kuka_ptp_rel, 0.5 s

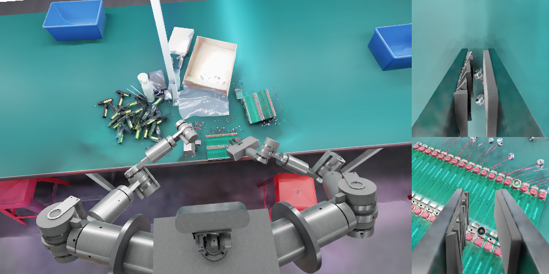R joints 135 -59 -142 -99 19 71 40, 529 -165 75, 69 35 -64, 45 -89 -1, 17. L joints 34 99 -39 -42 -37 87 37, 523 58 18, -1 -17 -98, -100 6 0, 6. Camera -105 10 1381, 46 -2 -89, -8 -100 -2

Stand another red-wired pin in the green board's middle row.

R: PTP_REL {A1 -0.63, A2 -0.18, A3 0.81, A4 0.20, A5 -0.26, A6 -0.15, A7 -0.73}
R: GRIP(17.7)
L: PTP_REL {A1 -3.56, A2 2.59, A3 4.36, A4 8.78, A5 -4.87, A6 -4.81, A7 1.34}
L: GRIP(2.7)
